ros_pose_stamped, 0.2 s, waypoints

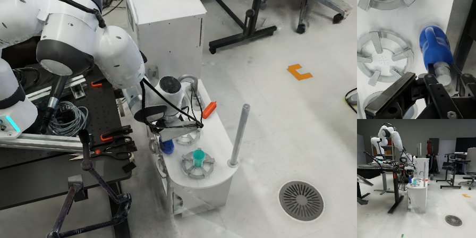R 506 -32 115, -3 20 -98, -99 -17 -1, 24. Camera 358 -840 1202, 15 62 -77, 97 -23 1
pose: {position: {x: 0.5056, y: -0.0323, z: 0.1153}, orientation: {x: -0.761, y: 0.641, z: 0.074, w: 0.067}}
gripper: {position: 0.0244}

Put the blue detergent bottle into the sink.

pose: {position: {x: 0.5032, y: -0.0315, z: 0.1175}, orientation: {x: -0.760, y: 0.641, z: 0.076, w: 0.069}}
gripper: {position: 0.0002}
